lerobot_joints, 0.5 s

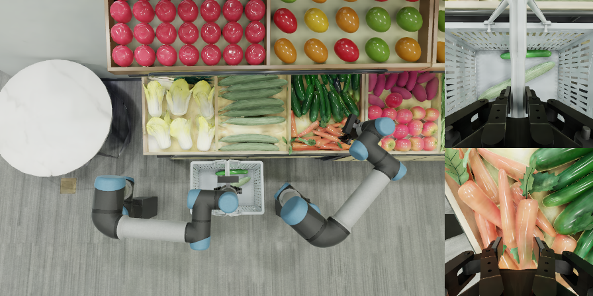R joints -222 -101 99 -86 -81 -107, 418 -665 356, 10 13 -99, 91 -42 3, 42. L joints -273 -76 67 -81 -80 -93, 145 -74 395, 18 0 -98, 0 -100 0, 17. Camera 162 -51 1651, 14 0 -99, 0 -100 0
{"right_j1.pos": -221.7, "right_j2.pos": -100.9, "right_j3.pos": 98.5, "right_j4.pos": -86.5, "right_j5.pos": -80.7, "right_j6.pos": -106.9, "right_grip.pos": 49, "left_j1.pos": -273.1, "left_j2.pos": -75.6, "left_j3.pos": 67.1, "left_j4.pos": -80.9, "left_j5.pos": -79.9, "left_j6.pos": -93.2, "left_grip.pos": 21}

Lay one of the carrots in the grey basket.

{"right_j1.pos": -228.0, "right_j2.pos": -98.1, "right_j3.pos": 96.1, "right_j4.pos": -84.6, "right_j5.pos": -80.6, "right_j6.pos": -110.5, "right_grip.pos": 50, "left_j1.pos": -273.1, "left_j2.pos": -75.6, "left_j3.pos": 67.1, "left_j4.pos": -80.9, "left_j5.pos": -79.9, "left_j6.pos": -93.2, "left_grip.pos": 0}
